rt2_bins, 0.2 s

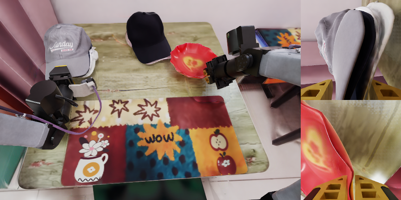R 445 -246 82, 50 18 -85, -79 -30 -53, 4. L 442 260 117, 98 13 -13, -14 1 -99, 36. Camera 57 2 556, 52 -5 -85, -5 -100 2

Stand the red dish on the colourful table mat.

0 128 128 128 128 128 128 255 129 128 128 129 128 128 255
